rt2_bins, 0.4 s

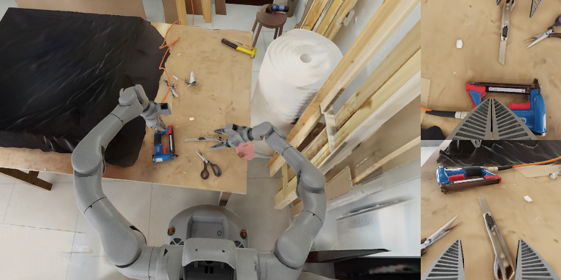R 599 -7 34, 13 73 -67, 99 -17 0, 94. L 607 258 124, 5 -21 -98, -97 -23 0, 0. Camera 44 10 1276, 41 0 -91, 5 -100 2

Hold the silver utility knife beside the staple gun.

0 128 128 122 128 128 128 53 128 128 128 128 128 128 255
